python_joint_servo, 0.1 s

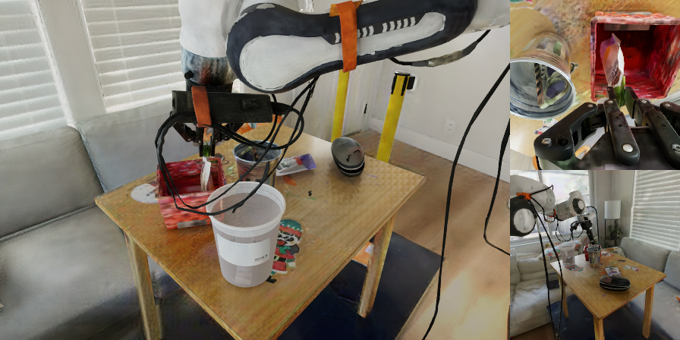R joints 4 26 19 -76 -25 112 72, 726 181 140, 27 -16 -95, 67 74 7, 18. Camera 328 590 435, 49 -70 -52, -82 -57 0
arm.servo_j([0.077, 0.460, 0.324, -1.330, -0.429, 1.951, 1.249])
arm.gripper.move(0.018)

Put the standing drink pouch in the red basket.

arm.servo_j([0.061, 0.426, 0.323, -1.410, -0.430, 2.017, 1.263])
arm.gripper.move(0.000)
